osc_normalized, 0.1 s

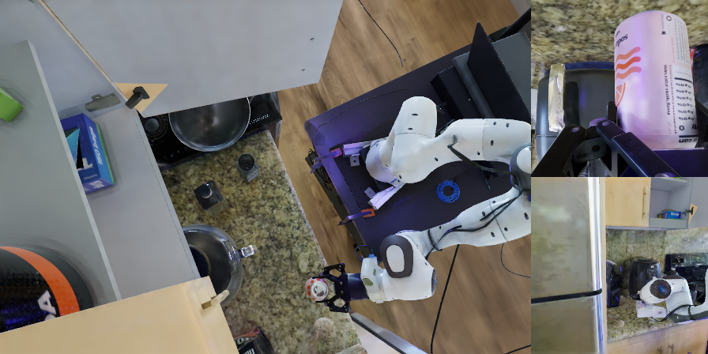R 439 265 88, 80 -29 -53, 34 94 0, 65. Camera 540 116 1469, -8 -17 -98, -90 44 0

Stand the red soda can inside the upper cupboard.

[0.017, -0.029, 0.076, 0.000, 0.000, -0.032, -0.48]
